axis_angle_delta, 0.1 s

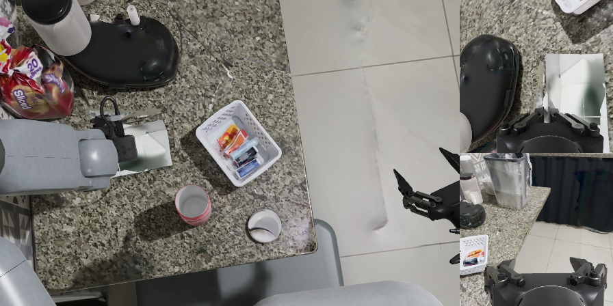R 299 -318 240, 79 25 -56, 30 -95 0, 89. L 469 215 67, 42 -8 -90, -91 -5 -42, 9. Camera 127 31 1350, 20 -3 -98, -13 -99 0

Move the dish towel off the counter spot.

left position: 0.6 -0.2 -0.7; rotation: -0.58 -0.54 -0.61 0.8; gripper: 0.0
